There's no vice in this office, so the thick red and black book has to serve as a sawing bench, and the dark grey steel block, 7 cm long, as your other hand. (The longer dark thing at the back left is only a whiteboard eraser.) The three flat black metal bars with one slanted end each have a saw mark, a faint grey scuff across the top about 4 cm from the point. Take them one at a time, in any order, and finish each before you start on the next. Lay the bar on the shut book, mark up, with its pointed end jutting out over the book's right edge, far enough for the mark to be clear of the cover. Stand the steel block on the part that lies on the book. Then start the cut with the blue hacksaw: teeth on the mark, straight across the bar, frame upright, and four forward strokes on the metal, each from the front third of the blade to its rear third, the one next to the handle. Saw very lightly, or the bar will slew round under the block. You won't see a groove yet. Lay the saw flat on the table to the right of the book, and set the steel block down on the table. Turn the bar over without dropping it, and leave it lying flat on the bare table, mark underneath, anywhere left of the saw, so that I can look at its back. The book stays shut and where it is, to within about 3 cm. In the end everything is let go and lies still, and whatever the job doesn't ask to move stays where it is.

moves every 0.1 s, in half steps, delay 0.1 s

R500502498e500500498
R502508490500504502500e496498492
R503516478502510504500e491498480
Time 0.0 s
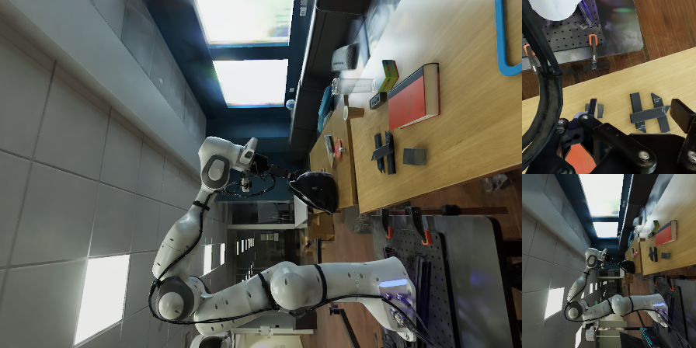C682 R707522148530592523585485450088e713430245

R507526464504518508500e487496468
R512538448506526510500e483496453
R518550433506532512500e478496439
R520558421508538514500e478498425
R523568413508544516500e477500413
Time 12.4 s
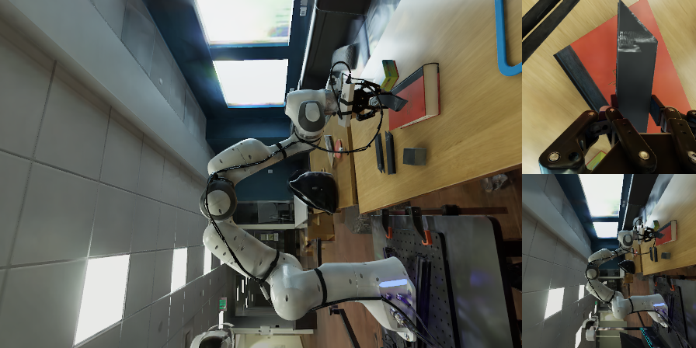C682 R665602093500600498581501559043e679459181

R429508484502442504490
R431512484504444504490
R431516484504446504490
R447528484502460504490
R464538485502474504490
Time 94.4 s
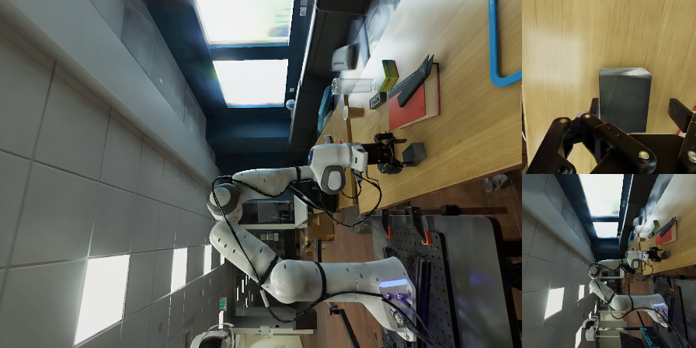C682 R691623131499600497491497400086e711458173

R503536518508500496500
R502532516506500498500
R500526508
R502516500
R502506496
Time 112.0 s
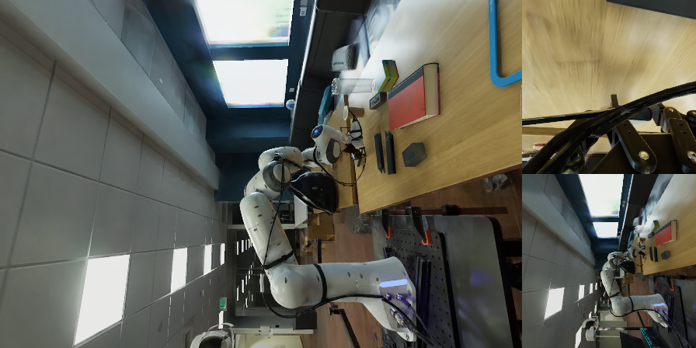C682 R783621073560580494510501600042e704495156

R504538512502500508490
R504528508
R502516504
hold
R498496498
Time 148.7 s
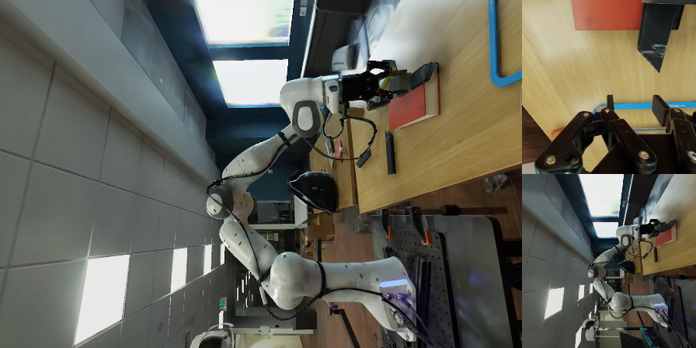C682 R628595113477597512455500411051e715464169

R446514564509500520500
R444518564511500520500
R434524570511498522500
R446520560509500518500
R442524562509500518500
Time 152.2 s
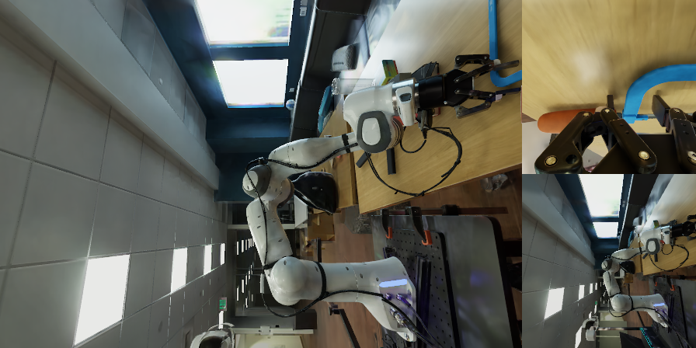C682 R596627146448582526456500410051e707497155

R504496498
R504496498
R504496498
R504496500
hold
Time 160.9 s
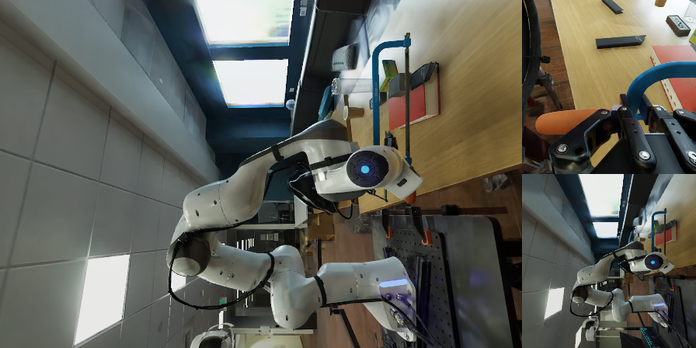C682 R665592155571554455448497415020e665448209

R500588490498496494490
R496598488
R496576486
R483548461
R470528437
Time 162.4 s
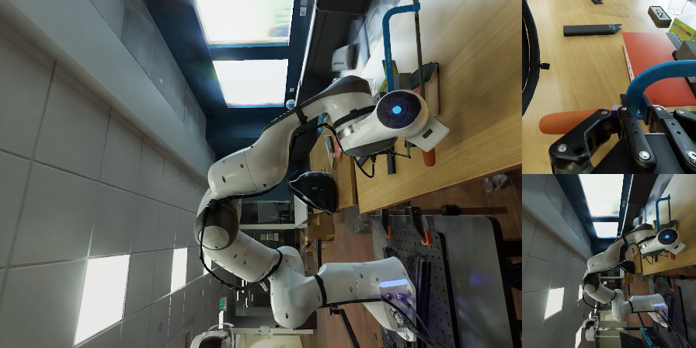C682 R652604129572553455450495414020e655466196

R464520427504500494490
R462520423504500494490
R466522435506500494490
R468494439506498496490
R470466443504498496490
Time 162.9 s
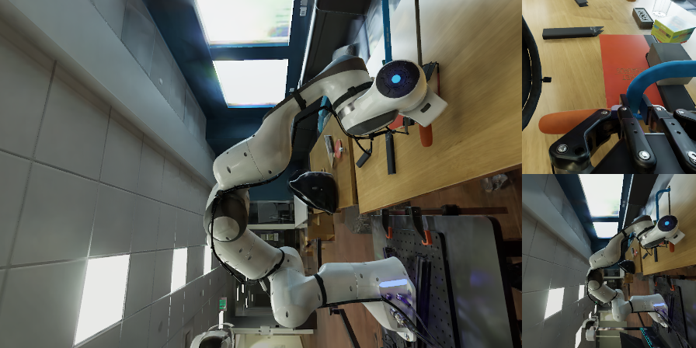C682 R646603117572552454448496414020e654471193

R492454484504496496490
R513446526502494496490
R530446557502494496490
R543456583502496496490
R551464601
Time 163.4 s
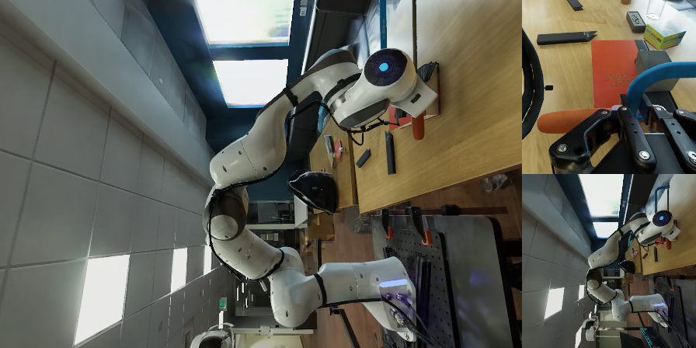C682 R645598114572553454448497415020e655469193

R557472610
R547478591
R547480589
R547480587
R549482593
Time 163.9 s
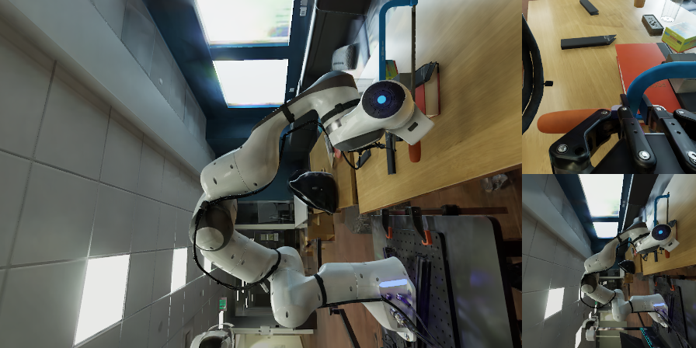C682 R652596129573551455448499414020e658461198

R538482577
R540482579
R543482583
R547484593
R538484575
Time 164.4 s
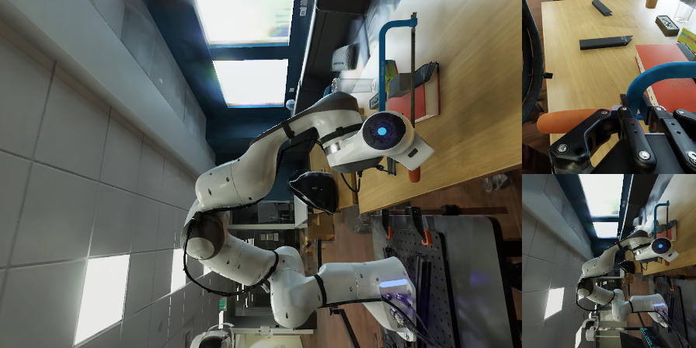C682 R660596142574551456449499414020e660456202

R534508567
R530530559
R521528543
R513550526
R504568510
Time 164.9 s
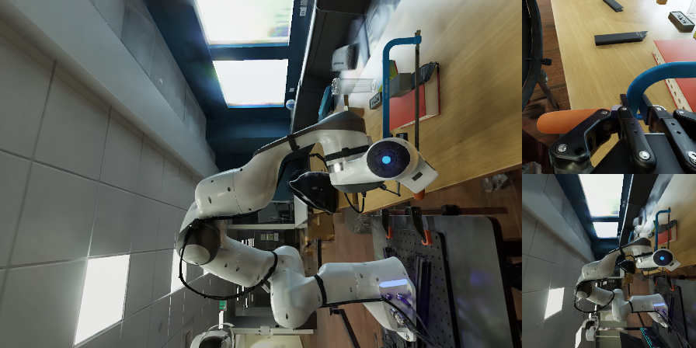C682 R665599153573552456449499414020e660455204

R485558474
R470540445
R466526439
R462518425
R460514419
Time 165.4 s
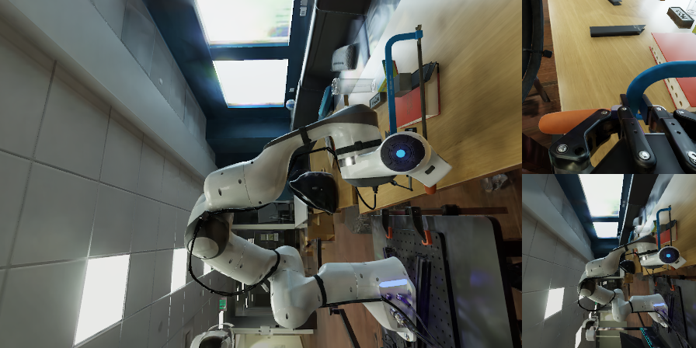C682 R661605147572552455450495414020e657461201

R468512429504500494490
R466512425504500494490
R464512421504500494490
R470514433504500494490
R466514427506500494490
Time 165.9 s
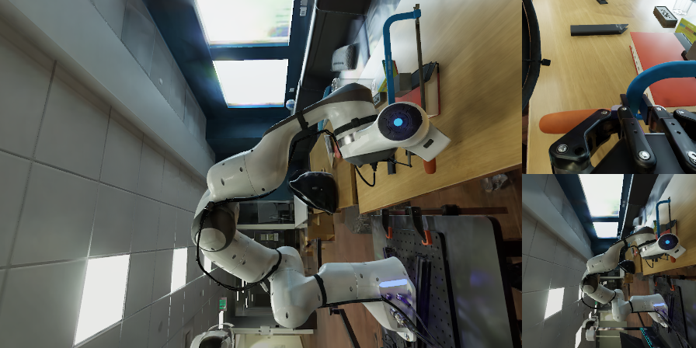C682 R655604135572553455450495414020e656464197

R464516423506500492490
R468516435506500494490
R464518429504500494490
R462520425504498494490
R466522437504498494490
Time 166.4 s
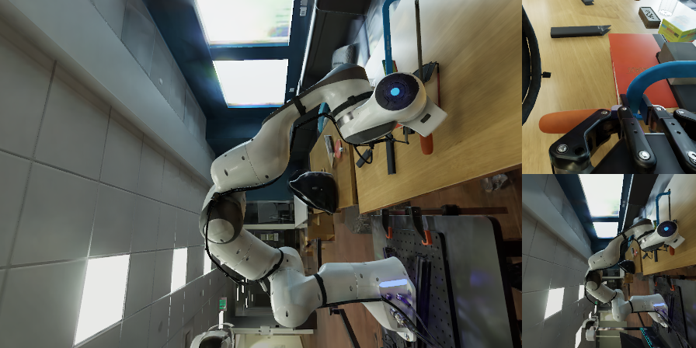C682 R649603122572553454449495414020e655468194

R468494441504498494490
R470466447504496496490
R492454486504496496490
R513444526504496496490
R530446555504496496490
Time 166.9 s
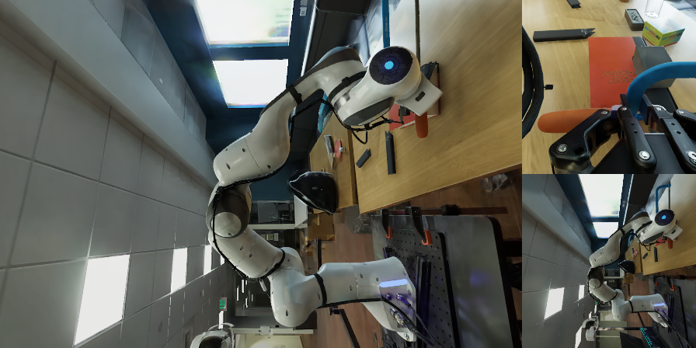C682 R643599112571552454448496415020e655470192

R545456585504496496490
R553464600502496496490
R557472610500494496490
R547478591498494498490
R545480589
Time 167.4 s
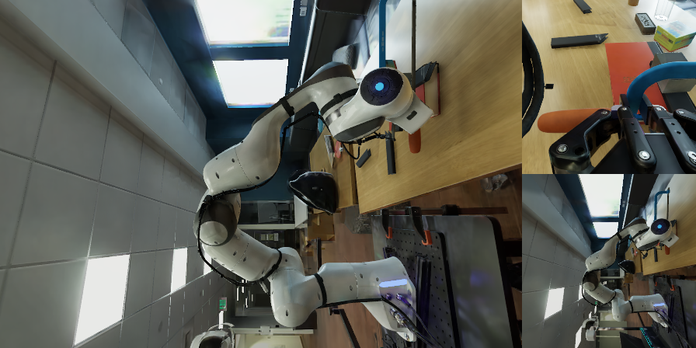C682 R650596123572552455448499415020e658464195

R547480591
R551482597
R540482581
R540482581
R536482577
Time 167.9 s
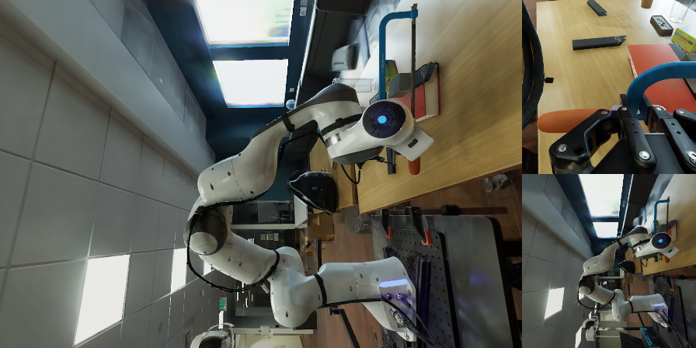C682 R657596137573551455448499414020e660458199

R536484575
R534484569
R530484561
R521484545
R517482539
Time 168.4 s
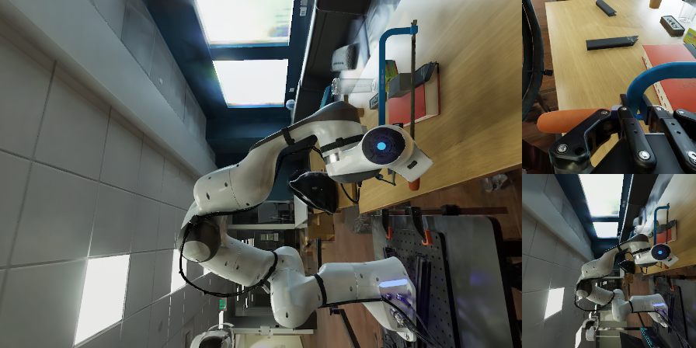C682 R663595147573551455448499414020e662454203

R513482536
R513482534
R513482536
R513482536
R513482536
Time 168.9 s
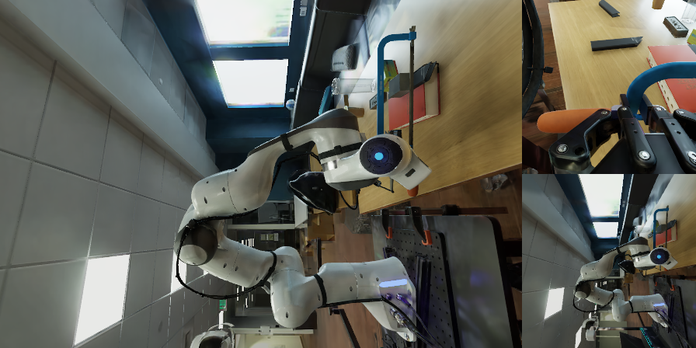C682 R664594150573551455448499415020e663452204

R511482534
R509484530
R505486524
R505486520
R503488518
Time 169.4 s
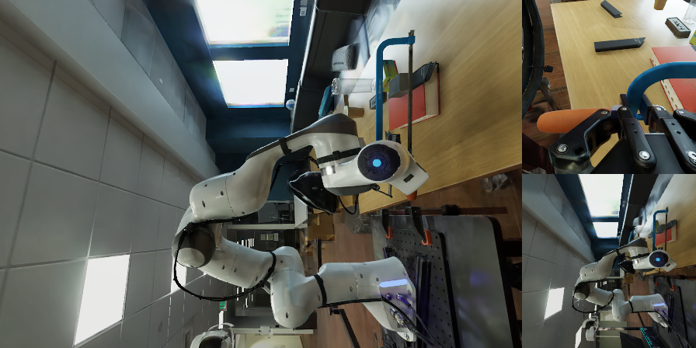C682 R666593152573551455448499415020e664451205

R503488518
R503490518
R502490516
R502490510
R504494502
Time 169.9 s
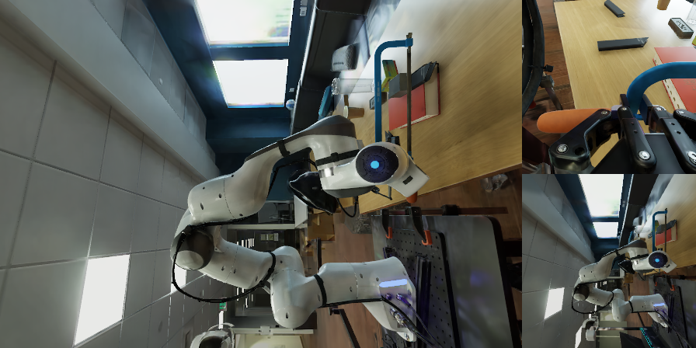C682 R666593155573552456449498414020e664450207

R504496498
R504500496
R502502498
R500504498
R498504500
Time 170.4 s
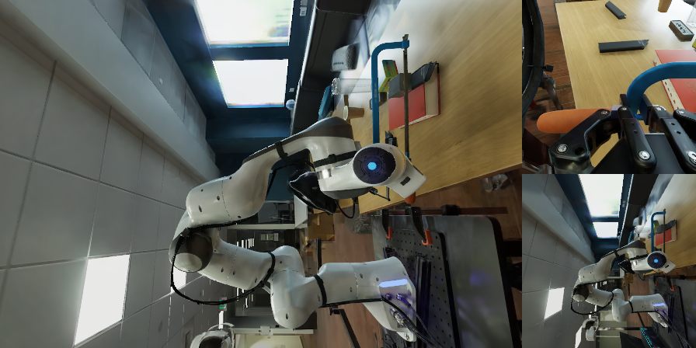C682 R666591155573552456450497413020e665449207

R498504500
R498504500
R498504500
R498504500
hold
R492532498502498498490
R488562498504494498490
R488560496504494498490
R488580492502494496490
R490592488
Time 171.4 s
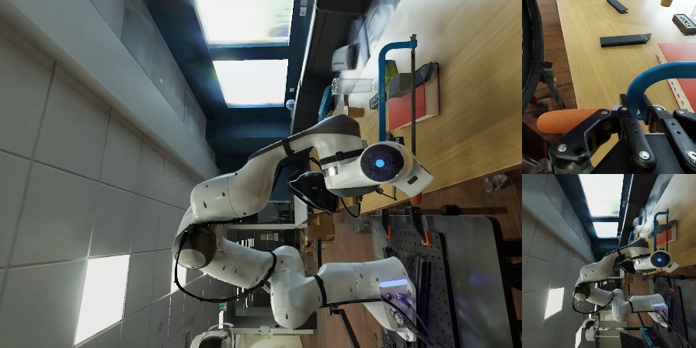C682 R665597155574552458451499413020e662453205

R494576486
R483554461
R470532433
R468520429
R461516415504504498490
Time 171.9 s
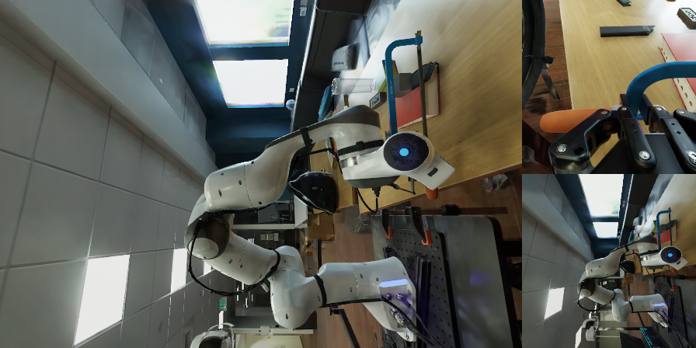C682 R663605152575552459454497411020e656460201

R461514411506504496490
R468516421506504496490
R467516415506504494490
R465518411506504494490
R472518421506504494490
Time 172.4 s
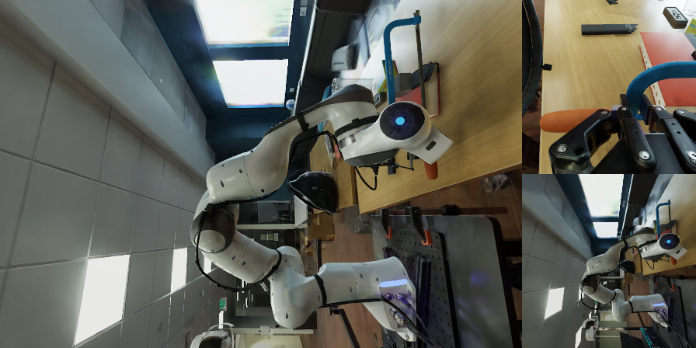C682 R656604139574553459454496411020e655464198

R467518415506504494490
R465520411506504494490
R470520421506504494490
R467522415506502494490
R465524409506502494490
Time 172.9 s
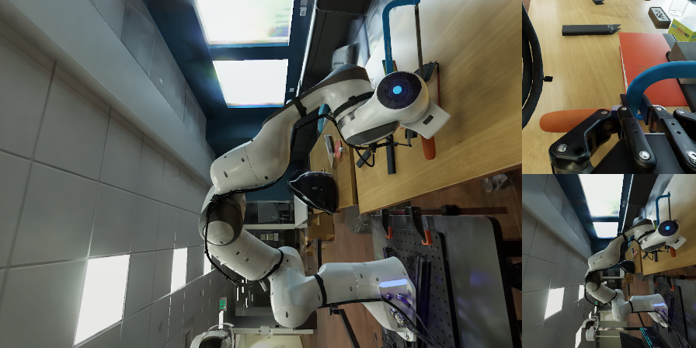C682 R649603126574553458453496412020e654468194

R470526421506502494490
R472496425506502494490
R476468433506500494490
R495454472506500496490
R516446514504498496490
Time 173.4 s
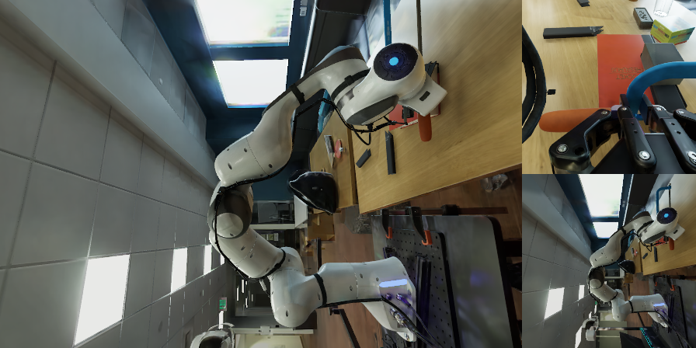C682 R643601115574553457452497413020e653472192

R533448543504498496490
R548458571504498494490
R557468586502498496490
R561474596
R550480577
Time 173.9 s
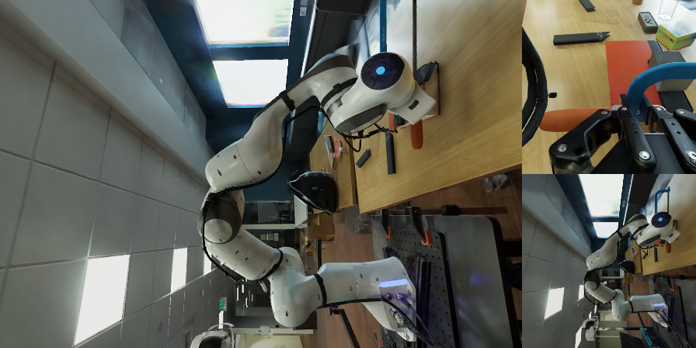C682 R647596122574553459452499412020e656466194

R548482575
R548482575
R551484583
R542486567
R542486569
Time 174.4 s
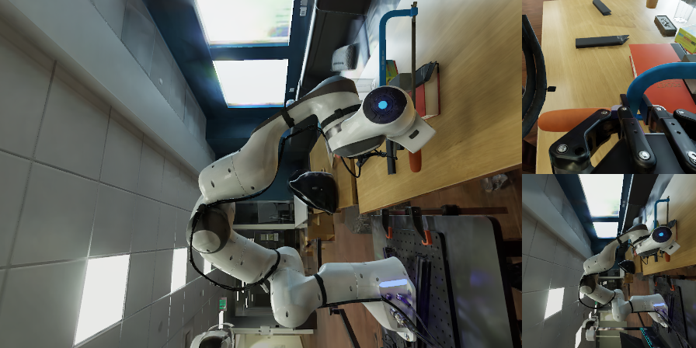C682 R655595138576551460453500412020e659459199

R542486573
R547486583
R536486565
R532508557
R530532551
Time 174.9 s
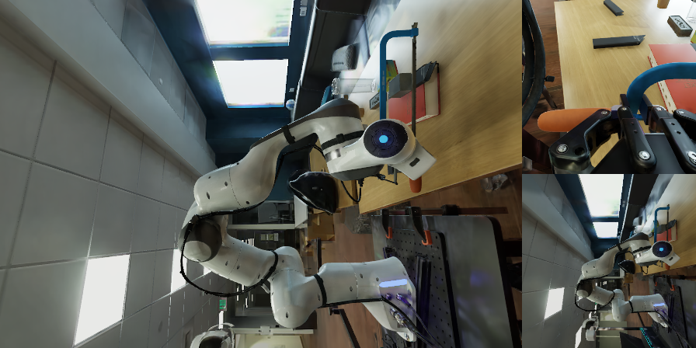C682 R661595149576551459452500412020e660455202

R521532535
R515552520
R504570502
R485560466
R470544433
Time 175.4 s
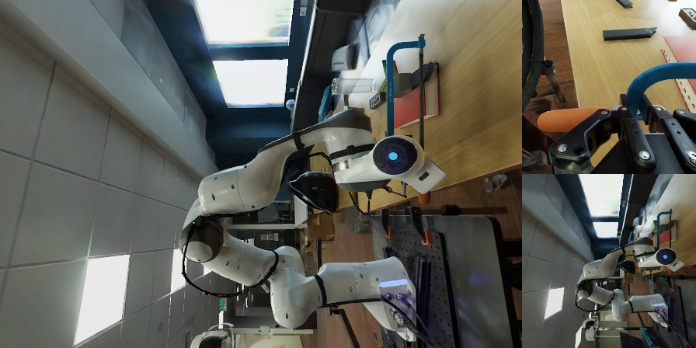C682 R665602155575553460454499411020e659457202

R466530427
R461522415504504496490
R459518407506506496490
R466516419506506494490
R465516415506504494490
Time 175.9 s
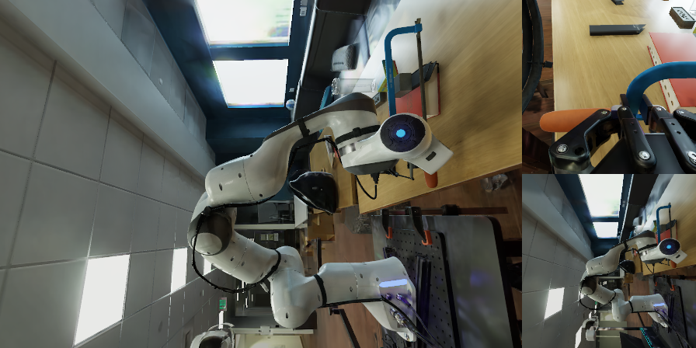C682 R658604144575553459454496411020e656462199

R465516409506504494490
R470518421506504494490
R467518415506504494490
R465520411506504494490
R472520421506504494490
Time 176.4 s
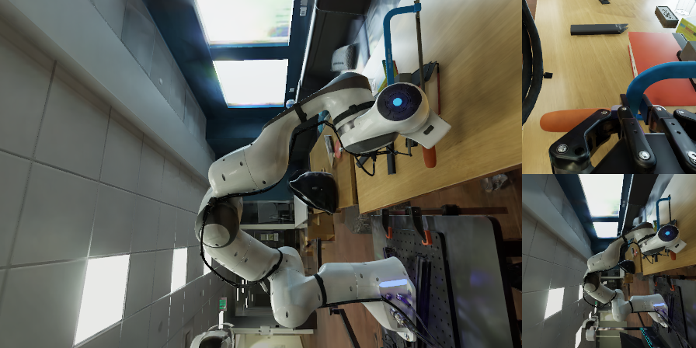C682 R652604132574553459454496411020e655466195

R467522415506502494490
R465524409506502494490
R472526421506502494490
R474498425504502494490
R476468431504500494490
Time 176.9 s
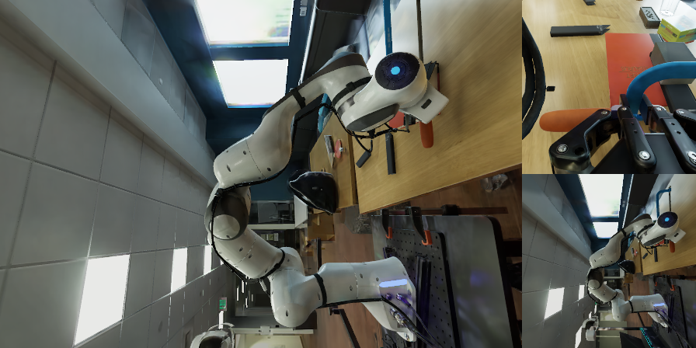C682 R645602119574553458453497412020e654471192

R475448457512500510490
R473434481519498525490
R460446513523498535490
R447460536525498539490
R449474548523500535490
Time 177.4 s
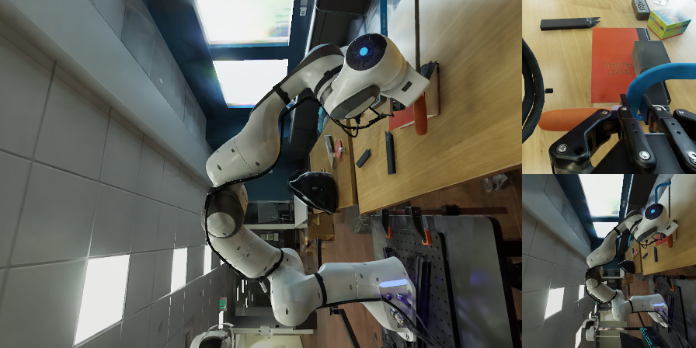C682 R637596114568563463453498412020e658468191

R446490558521502535490
R442502560521502535490
R448506556521502533490
R444508552521502533490
R441508550521500535490
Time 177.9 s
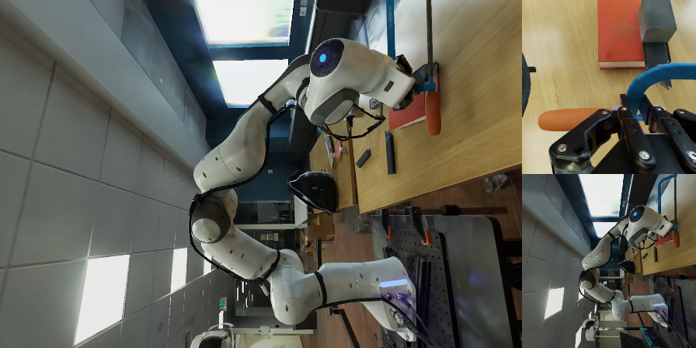C682 R623595126550582472454498411020e664460192

R443508546519500533490
R441512548519500535490
R439516548519502535490
R439518548519502535490
R439526548519502537490
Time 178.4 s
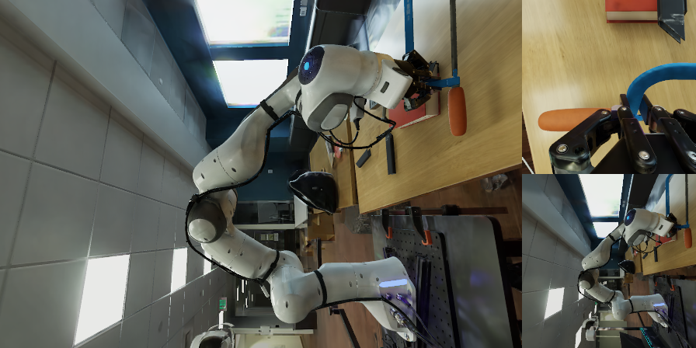C682 R611599135533592482455498411020e666459191

R437532546519502537490
R443534540519502535490
R451548533521500541490
R457560525523500545490
R472550513519500537490
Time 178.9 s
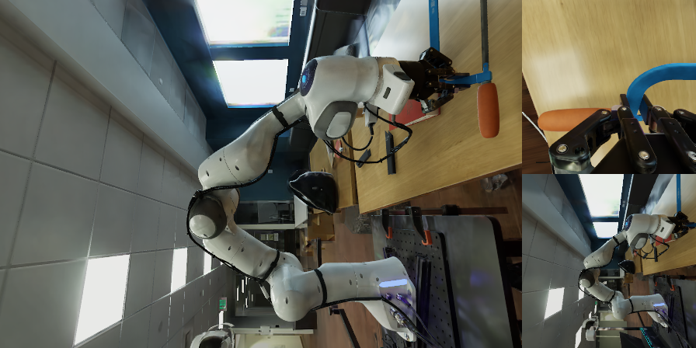C682 R600606145509599493455498411020e669460186

R484552504521500539490
R486548498521500541490
R484534498517500537490
R486532494517500537490
R486526494517500537490
